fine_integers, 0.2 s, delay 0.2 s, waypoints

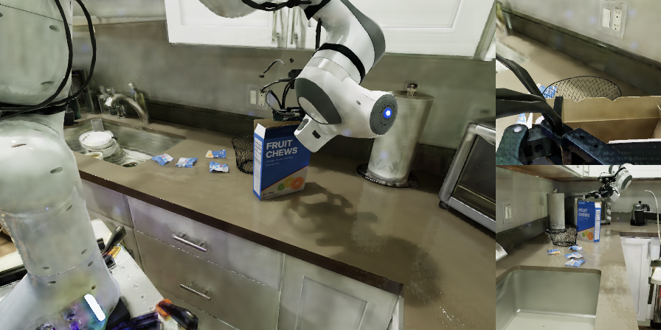R 594 -43 280, 41 88 -25, 91 -42 1, 88. Camera -20 -494 498, 63 63 -46, 71 -70 1
59382,-4312,27957,-17465,-11251,-13589,8780

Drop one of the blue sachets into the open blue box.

56486,-8850,32478,-17601,-11171,-13421,8738
